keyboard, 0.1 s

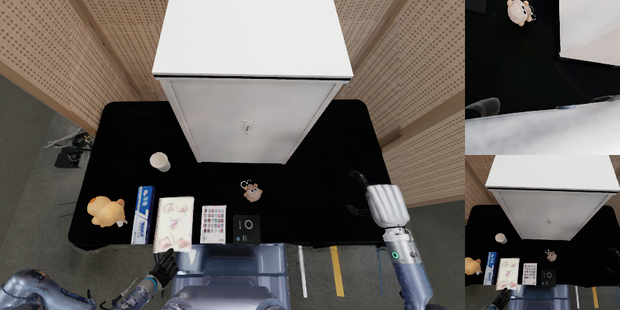R 363 607 126, -44 81 40, 2 -43 90, 90, tips -12 81 134, -17 155 142, -21 85 84, -35 80 71, -51 87 61. L -235 871 -41, 36 17 92, -6 99 -16, 8, tips -16 106 102, -6 118 133, 6 84 83, 22 84 71, 39 90 64. Camera 891, 0 93 38, 100 0 0

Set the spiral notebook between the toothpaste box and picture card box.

R> d1 f1 e1 z5 L> x8
